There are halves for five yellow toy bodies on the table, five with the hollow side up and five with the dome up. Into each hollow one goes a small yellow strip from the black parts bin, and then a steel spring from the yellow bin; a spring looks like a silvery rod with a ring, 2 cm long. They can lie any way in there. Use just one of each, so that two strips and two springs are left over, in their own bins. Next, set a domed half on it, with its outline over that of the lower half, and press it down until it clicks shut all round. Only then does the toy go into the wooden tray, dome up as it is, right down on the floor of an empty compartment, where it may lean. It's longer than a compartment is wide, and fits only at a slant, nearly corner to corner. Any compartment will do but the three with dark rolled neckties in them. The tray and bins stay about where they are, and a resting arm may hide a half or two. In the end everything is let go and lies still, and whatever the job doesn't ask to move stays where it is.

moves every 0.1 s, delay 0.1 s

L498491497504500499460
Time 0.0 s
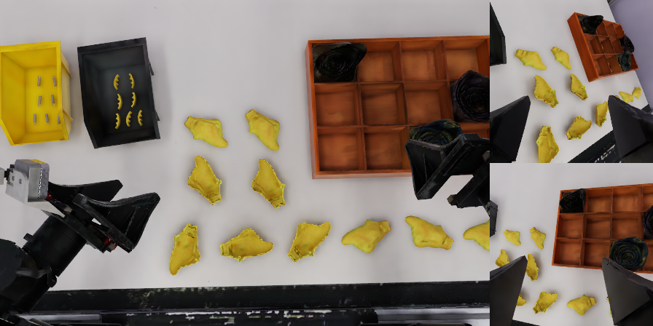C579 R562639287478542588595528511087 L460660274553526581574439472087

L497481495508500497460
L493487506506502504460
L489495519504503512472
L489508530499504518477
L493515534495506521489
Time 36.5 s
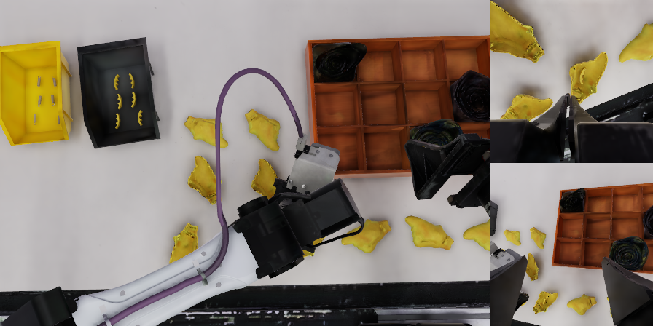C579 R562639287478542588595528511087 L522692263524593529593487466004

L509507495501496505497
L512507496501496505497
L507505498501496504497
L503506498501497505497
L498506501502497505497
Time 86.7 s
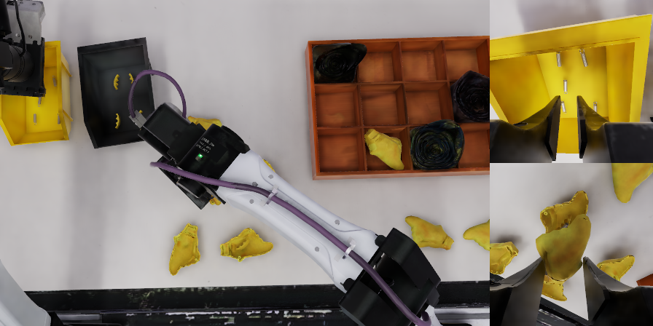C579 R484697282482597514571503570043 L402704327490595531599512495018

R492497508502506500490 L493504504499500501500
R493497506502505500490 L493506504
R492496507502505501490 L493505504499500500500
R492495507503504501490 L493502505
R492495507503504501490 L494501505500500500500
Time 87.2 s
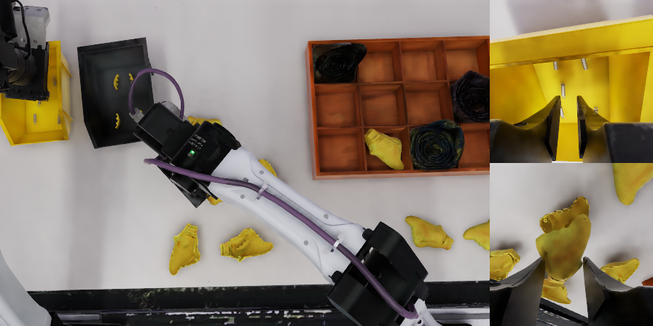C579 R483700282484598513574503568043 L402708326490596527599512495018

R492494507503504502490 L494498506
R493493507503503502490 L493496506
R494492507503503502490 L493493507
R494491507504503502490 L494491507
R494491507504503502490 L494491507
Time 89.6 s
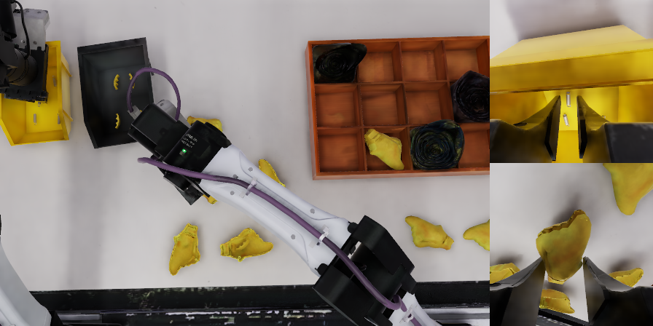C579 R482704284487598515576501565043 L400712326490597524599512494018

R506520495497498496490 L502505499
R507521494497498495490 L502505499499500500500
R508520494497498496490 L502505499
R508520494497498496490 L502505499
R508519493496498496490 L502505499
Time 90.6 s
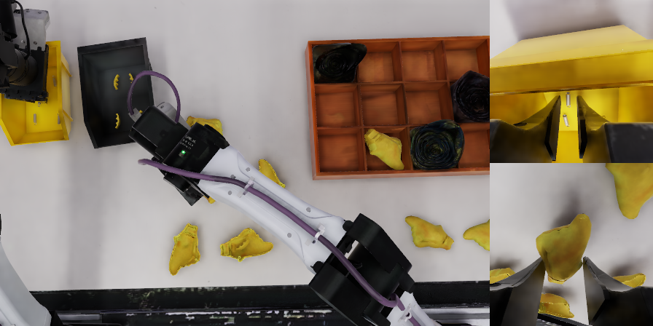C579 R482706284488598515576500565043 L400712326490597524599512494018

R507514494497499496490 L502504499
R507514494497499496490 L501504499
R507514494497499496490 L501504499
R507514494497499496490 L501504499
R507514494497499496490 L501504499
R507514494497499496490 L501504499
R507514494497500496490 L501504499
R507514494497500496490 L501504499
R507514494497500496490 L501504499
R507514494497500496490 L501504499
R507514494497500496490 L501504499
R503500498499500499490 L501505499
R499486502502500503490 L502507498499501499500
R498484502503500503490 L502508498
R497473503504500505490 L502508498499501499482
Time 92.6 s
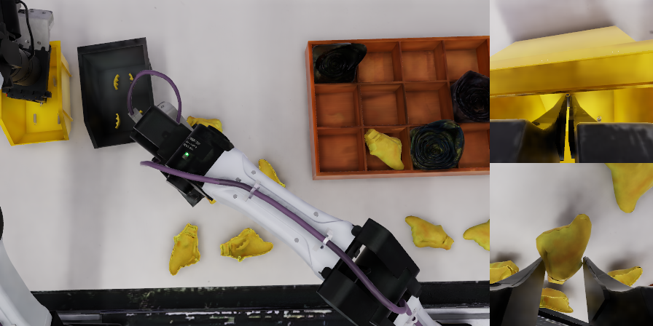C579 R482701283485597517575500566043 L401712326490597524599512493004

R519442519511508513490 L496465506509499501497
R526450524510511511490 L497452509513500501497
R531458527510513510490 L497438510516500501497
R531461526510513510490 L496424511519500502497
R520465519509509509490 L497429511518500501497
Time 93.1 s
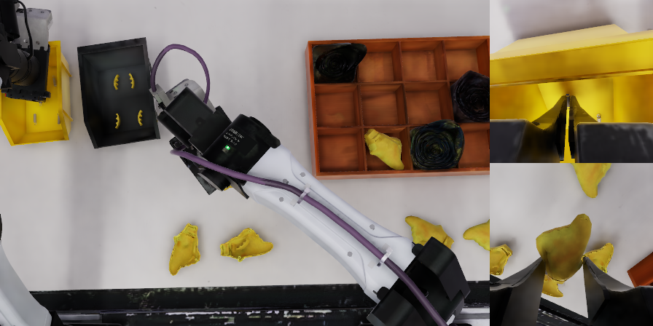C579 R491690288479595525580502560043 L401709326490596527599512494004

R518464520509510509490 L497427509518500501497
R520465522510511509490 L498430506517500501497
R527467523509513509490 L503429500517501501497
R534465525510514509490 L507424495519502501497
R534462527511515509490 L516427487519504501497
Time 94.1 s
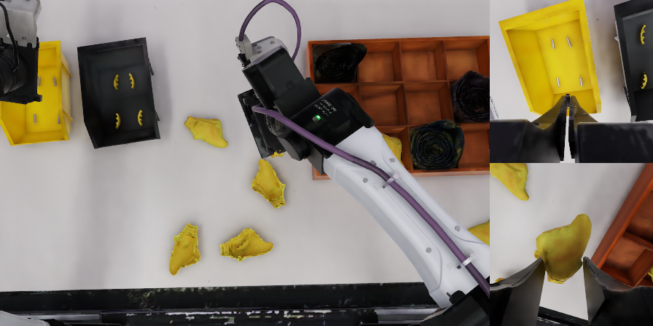C579 R513683301481591536592504538043 L411682320492586550598516489004

R534465523511514506490 L537473477511511497497
R534464523512514506490 L537472479511511497497
R535465523512514506490 L537472479511511496497
R536465523512514506490 L537474478511510496497
R536465523511515506490 L537475477510510495497
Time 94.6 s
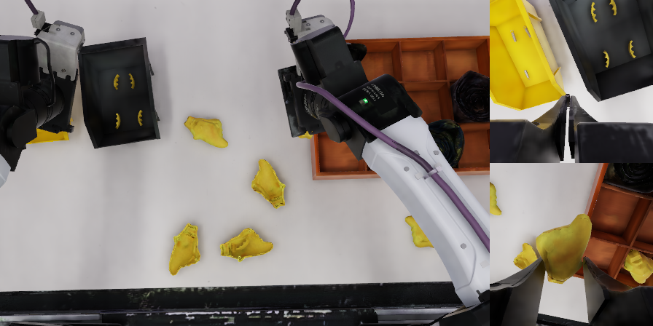C579 R526680308486589542597504524043 L426683310501585552596514475004

R536465523511515505490 L538476477510510495497
R535464522512514505490 L537477477509509494497
R535461523513514504490 L537478476508509493497
R535459524513514504490 L537478476508509493497
R536456526514515504490 L537479476507508492497
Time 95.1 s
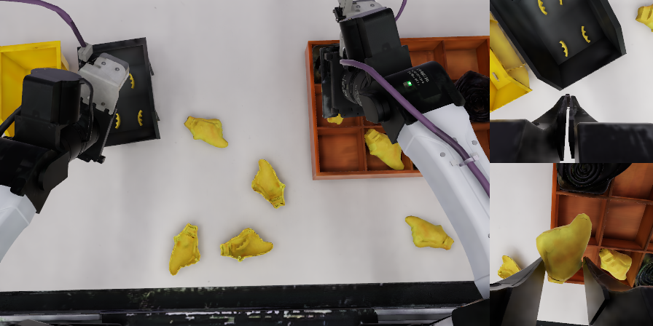C579 R540679314492589545599505509043 L441683300511584552591513460004

R536454527515515504490 L538480475506508492497
R537456526514515504490 L538480475506508492497
R537459524513515503490 L537481475505508492497
R537461524512514503490 L537481474505508492497
R537463524511514503490 L536481474504508492497
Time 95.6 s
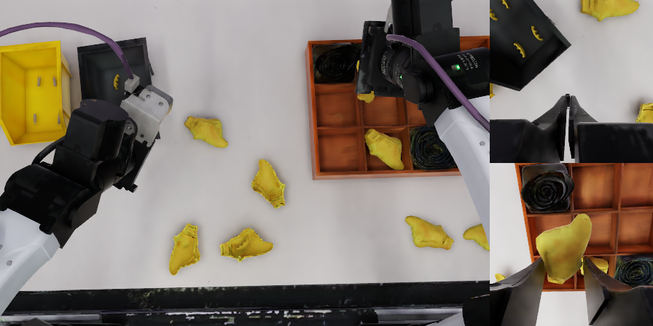C579 R552673321497586551600506496043 L455684291520584550585510449004

R538468523510515502490 L536482474503507492497
R538472521508515502490 L536482474503507492497
R538475520507515502490 L535483473502507492497
R539475520506515501490 L535484473501507493497
R540475521506515501490 L534484473501507493497
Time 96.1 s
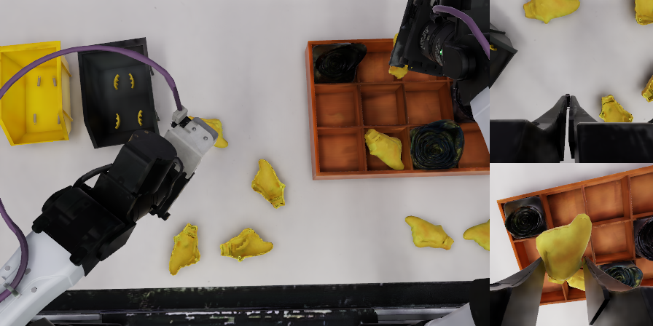C579 R566667329505582556598508480043 L472684280531584544577505436004

R539481520505515501490 L534485473500507494497
R538487519504515501490 L535486474500507495497
R534497517501513501490 L535487475499507495497
R530504517500512501490 L537485477499506495497
R523511514498509501490 L538483479499506495497
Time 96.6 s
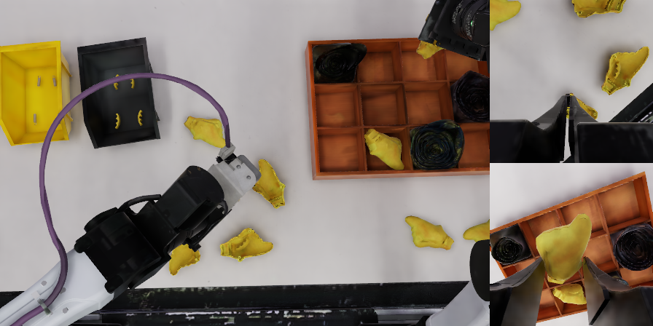C579 R577668337512583555594508467043 L484687269537586535568501427004

R517515511497508501490 L539483479499506496497
R511516508497506501490 L536492480498506499497
R509516507497505501490 L532499480497505501497
R508514506498504500490 L522507485496503504497
R508510506499504500490 L514508490497501504497
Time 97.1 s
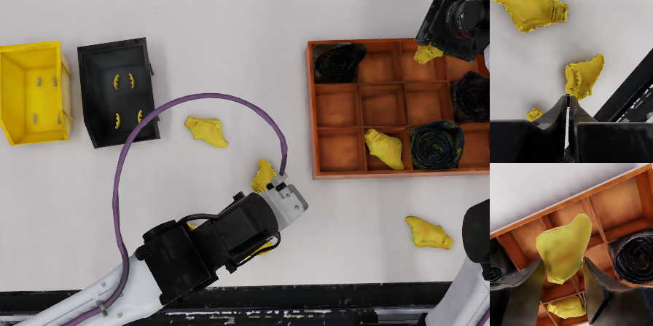C579 R581683340514589543592504461043 L499693258537590525558498418004

R508505507500504500490 L509504495498500503497
R508496507502504500490 L507493500
R508493507503504500490 L507489502500499499497
R508491506503504500490 L506488503501498499497
R508491506503504500490 L505490503500498499497
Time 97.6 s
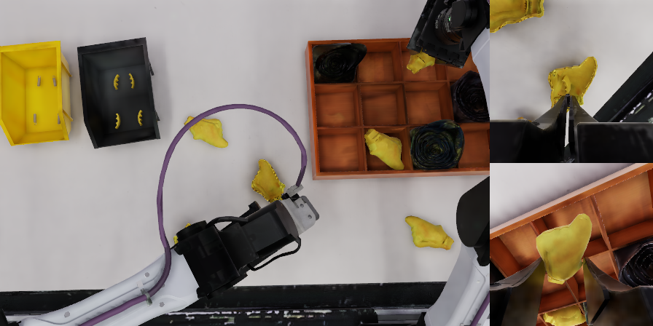C579 R581692340514592537592502461043 L501701255530594519556499417004

R508492506503504500490 L503491502500498500497
R508493506503504500490 L503490502
R508491506503504500490 L504488503501499499497
R508491506503504499490 L504488503501499499497
R508491506503504499490 L504489503
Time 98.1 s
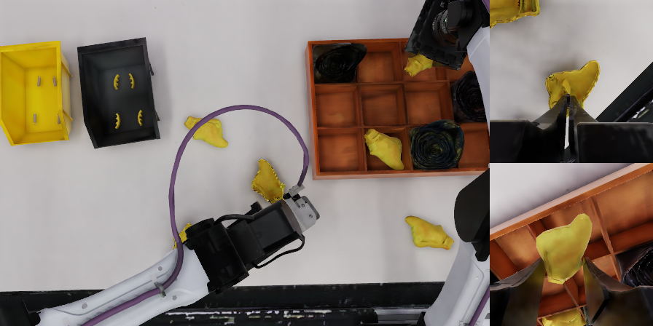C579 R581695340514593535592501461043 L500705255526595517557499418004

R508488506504504499490 L504486503
R508485506505504500490 L505483503502499497497
R508483506505504500490 L505481504502499497497
R508483506505504500490 L506481504502499497497
R508483506505504500490 L506481504502499497497
R508483506505504500490 L506481504502499497497
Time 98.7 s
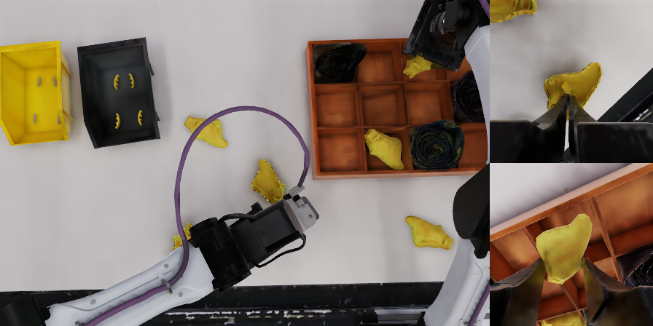C579 R581696339514593533592500461043 L500707255524596516557499418004

R507484506505503500490 L505482503502499497497
R504486505504502499490 L502486501501499497497
R501490502 L500489500
R499491502 L500491500
R499493501 L501493501
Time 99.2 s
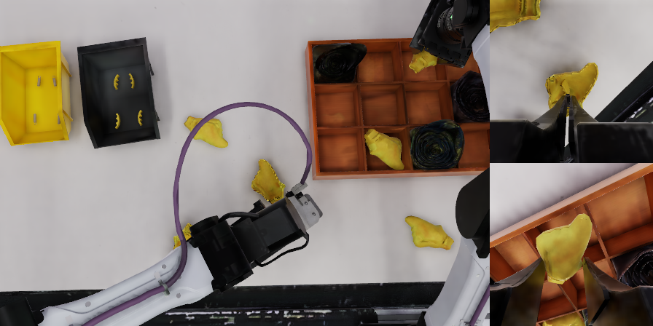C579 R583694341515592535591501458043 L501704255526595516557499418004

R498493501 L501497501
R498494500
R499494500
R500494500
R500495500
R499496500
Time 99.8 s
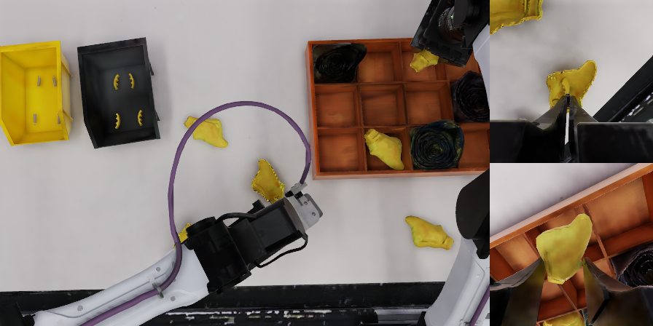C579 R584693341516592536591501458043 L501702255527595517557499418004

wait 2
R500502499
R500502499
R500502500
R500502500
R500502500
R500502500
hold
R500502500
R500502500 L499507500499500502497
R500502500 L498513499499500504497
L497516499498500505497
L496518499498500505497
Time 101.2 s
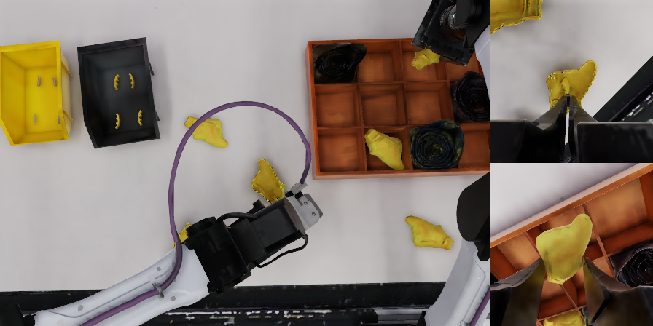C579 R584692341516591537591501458043 L501703255526595517557499418004

L497515499498500504514
L498510499499500503507
L499507499499500502506
L499507500
L499507500
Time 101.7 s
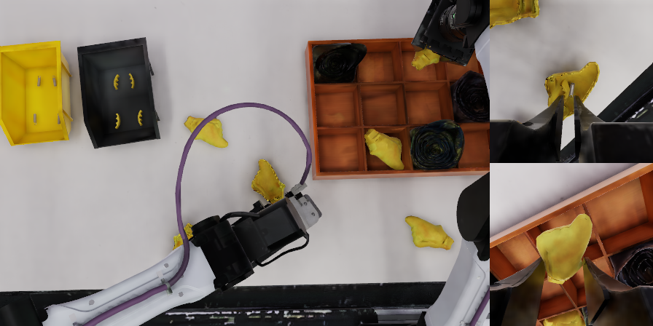C579 R584692341516591537591501458043 L501705255524596516557499418011

L499507500
L499506499
L500503500
hold
L502490502502500497500
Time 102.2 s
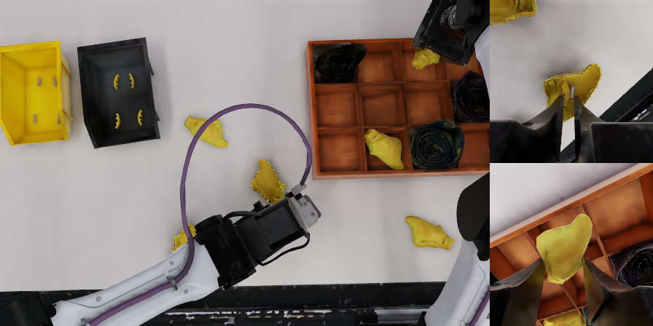C579 R584692341516591537591501458043 L500707255522596515557499418011

L504481503503500494500
L500471511504497491500
L496460519506494488500
L489458529506489487510
L482463535505487488510
L476474536503485491508
L473483534501485493500
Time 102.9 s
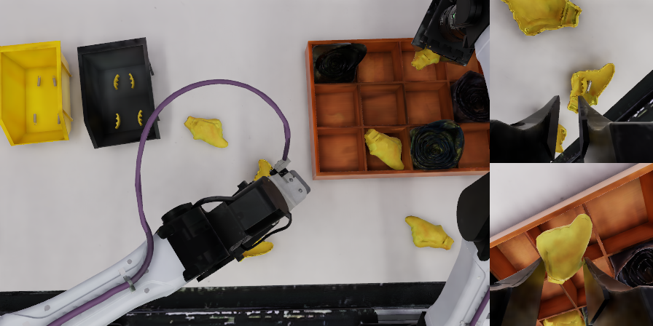C579 R584692341516591537591501458043 L498695264531592524565497424020

L472488532501485494500
L472488531500486493500
L472488530501486493500
L472488530501486493500
L472488530501486493500
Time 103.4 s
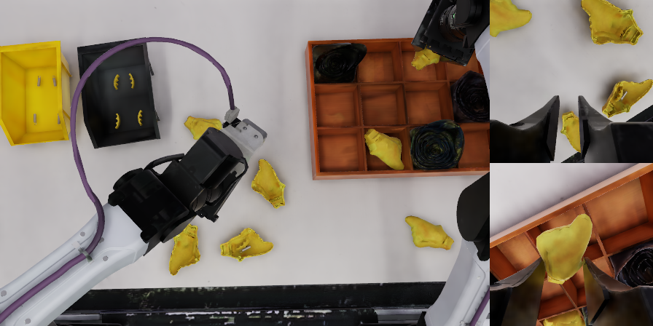C579 R584692341516591537591501458043 L486691279530590532580495440021

L473488530501486493500
L474486531501486493500
L476483533502486493500
L478480535503486492500
L477480536503485492500
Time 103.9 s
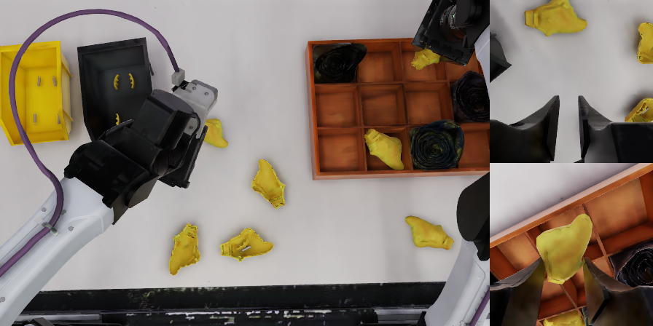C579 R584692341516591537591501458043 L474688291526588539590492457021

R499505498498499501490 L476484534502485493500
R499508497497499501490 L475487533501485494500
R499512497496499501490 L476490533500486494500
R498515498496499501490 L475491533500486494500
R498516499496499501490 L474495532498485495500
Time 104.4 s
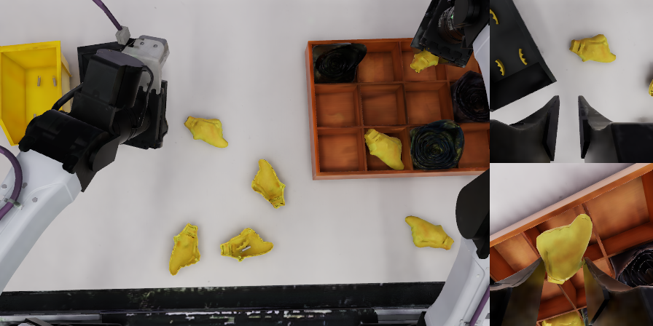C579 R584694341516592535591500458043 L463683305523585548596487477021

R498516500497499501490 L473498532497485495500
R496513497496499502490 L475508529495486496500
R494510494496499503490 L477518526492487497500
R493509494496499504490 L483531516489490499500
R492510494496499505490 L489539509487493500500
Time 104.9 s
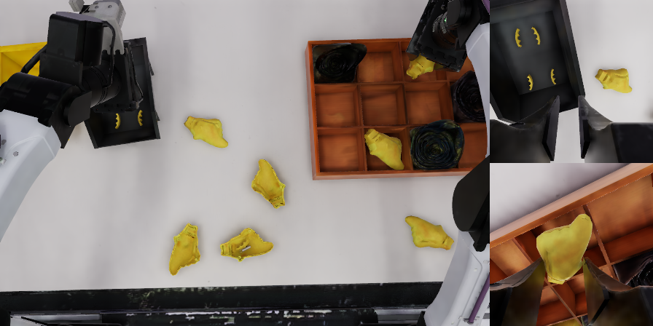C579 R584699340516594531591499458043 L452683318517585550598484495021

R493514496494499505490 L495541499487496501500
R495516497492500505490 L498536494488498501500
R496516498492500505490 L499528494491499500500
R496511495493500504490 L499515495494500500500
R496505495495500504490 L499512496495500500500
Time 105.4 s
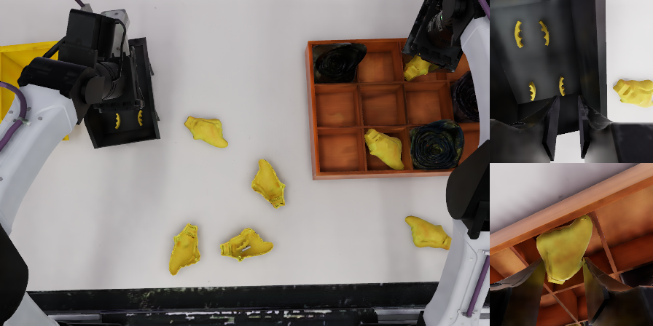C579 R583704340513596525591498459043 L449699319512592537599486503021

R497500496497500503490 L499511496496500499500
R497500497497500503490 L499512496495500500500
R498500497497500503490 L499513495495500500500
R498500497497500503490 L499512495495500500500
R498501497498500503490 L498510495496500500500
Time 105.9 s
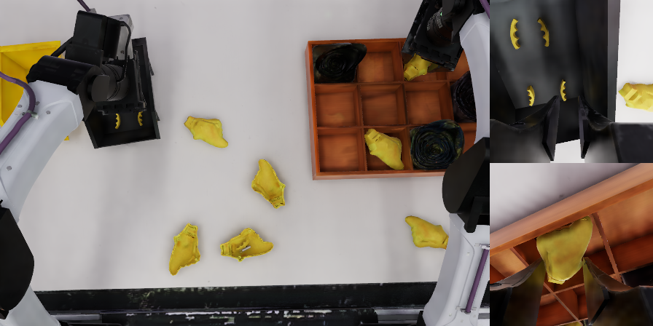C579 R582704340512597522591498459043 L449704319512594533599487504021

R499500498498500503490 L498509495496500499500
R499500499498500503490 L498509495496500499500
R499500499498500502490 L499508495496500499500
L499506495497500499500
L499503496
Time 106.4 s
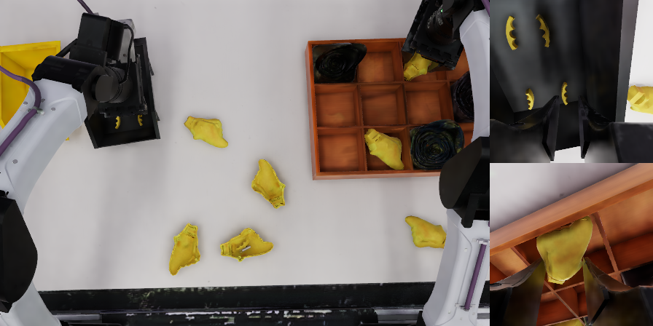C579 R582704340512597521591498459042 L449707319511595530599487504021

L499501496
L499501496
L499501496
L499501497
L499501497
L499501497
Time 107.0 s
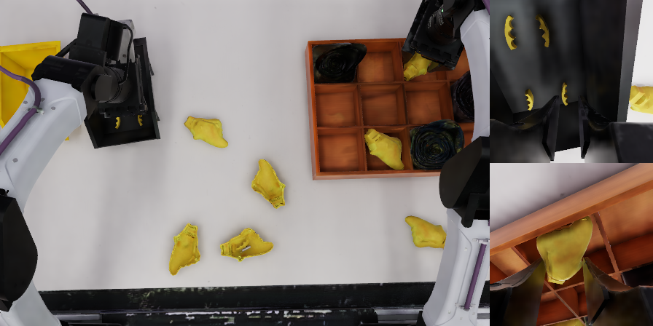C579 R582704340511597521591499459042 L449707318512595530599486504021

L499501497
L499501497
L499501498
L499501498
hold
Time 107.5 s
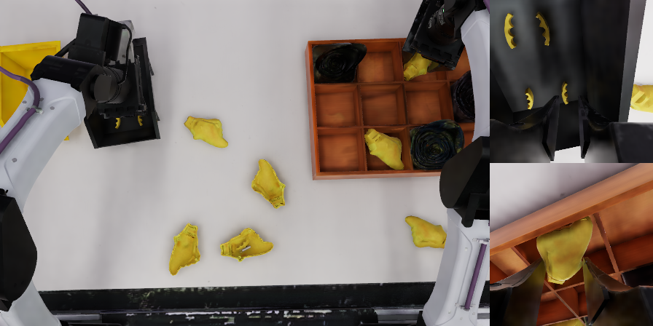C579 R582704340510597521591499459042 L449707318512595529599486504021

hold
R501501499500500500514 L500504498499499501500
R502502499500500500508 L500508497498499501500
R502502499500500500508 L500512496497499502500
R501502499 L499516494496498502500
R500493501502500500500 L499520493494499502500
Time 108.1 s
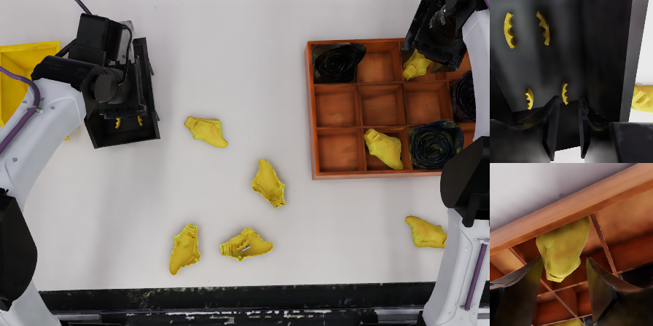C579 R583704340510597520591499459051 L449708318512595528599486505021

R501483502504500499500 L499522492494499503500
R501469503508500499500 L499521492494499503500
R501455504511500498500 L499518493495499503500
R502441504514500498509 L500513494497500502479
R502429507517500497509 L500513494497500502479
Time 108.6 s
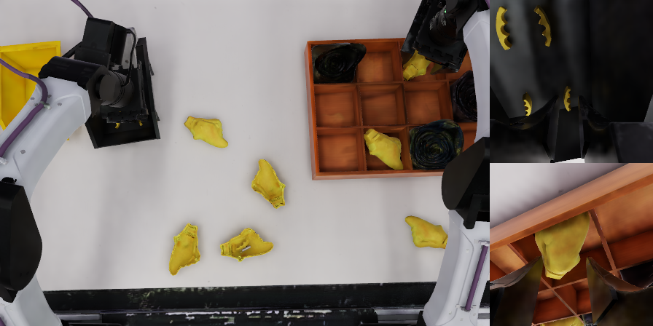C579 R582702340510597521591500459051 L449712317511596524599487506017

R504427502519501497507 L501513495497500502487
R505432495519503497500 L501512495497500501494
R509443484518505497500 L501497499501500500494
R514450480518507497500 L500482503505499499494
R514461488517507497500 L500481504505499499494
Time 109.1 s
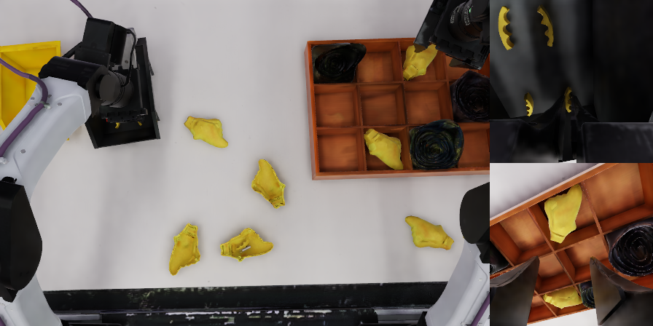C579 R583685337511594533591504459059 L448712316511596524599487506007

R517468487517509497500 L502467506509499498494
R519475484517510497500 L503453508512499497494
R521483473516512497500 L503439510516500496494
R524481471517514496500 L503429512519500495494
R525479474519514495500 L505429509519500495494
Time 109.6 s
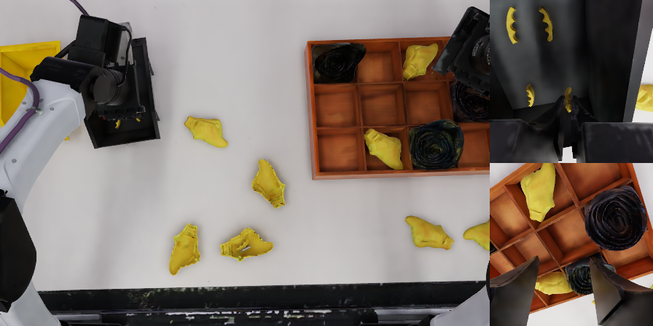C579 R588680322514591540587508452059 L449705318512595530599486506007

R525480476519514494500 L506433505518500495494
R525484475518514494500 L514442496515499495494
R526487473517515493500 L521448490513498495494
R527488472517515493500 L532460483510498496494
R527487472516515493500 L538468480508498496494
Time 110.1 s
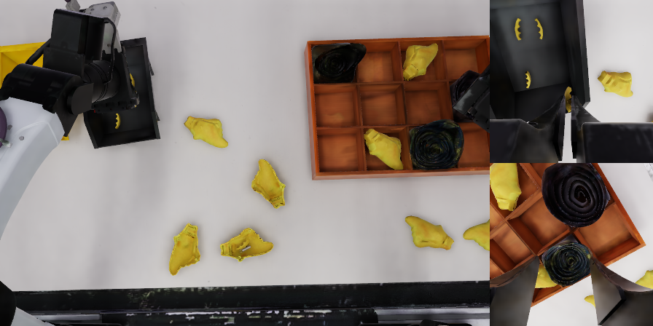C579 R595680308521586547581512442059 L451688318515588544598481505007

R527487472516515492500 L538480478504496497494
R528488471516515492500 L536487479502495497494
R527490470515514492500 L535491480501494498494
R528491469515514491500 L534493479500493499494
R528490469514514490500 L534495479500493499494
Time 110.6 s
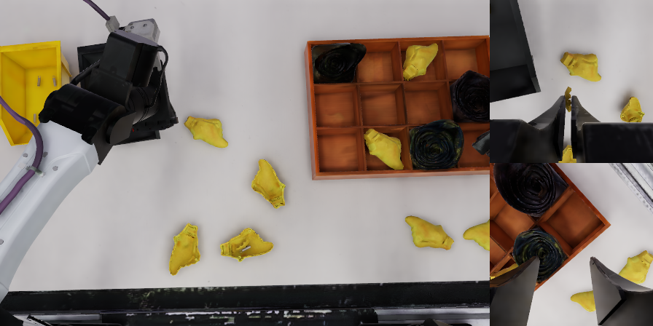C579 R603680291533578553571517431059 L469685309519588544597477504007

R528492469514514490500 L534498479499493500494
R528494468511514490500 L534500480498493501494
R529497468509514490500 L534503481497493502494
R528503469503513492500 L535502482498493502494
R527509469499512494500 L537497484500493501494
